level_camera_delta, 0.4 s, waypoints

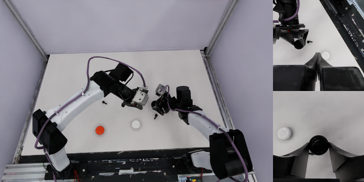R 108 822 396, -75 49 44, 50 -1 86, 49. L 22 695 319, 76 58 -28, -42 11 -90, 0. Camera 918, 0 86 50, 100 0 0

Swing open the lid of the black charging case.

R463441462532483536458 L508510548501494498500
